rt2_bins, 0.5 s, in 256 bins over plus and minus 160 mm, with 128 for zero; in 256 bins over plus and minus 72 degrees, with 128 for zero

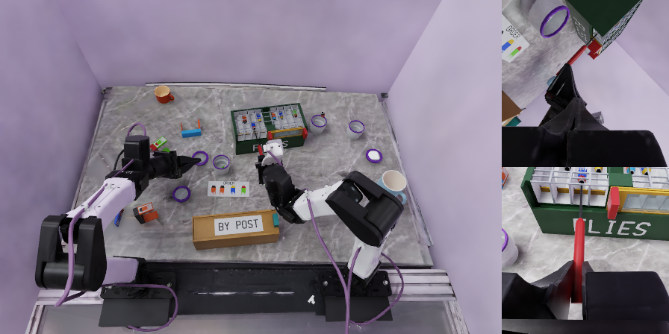R 367 -55 95, 95 19 -24, 20 -98 4, 12. L 332 159 161, 59 -59 -55, 71 6 70, 0. Camera -164 16 965, 51 -3 -86, -1 -100 2

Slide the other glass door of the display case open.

0 124 127 128 128 128 129 255 128 128 128 128 128 128 255
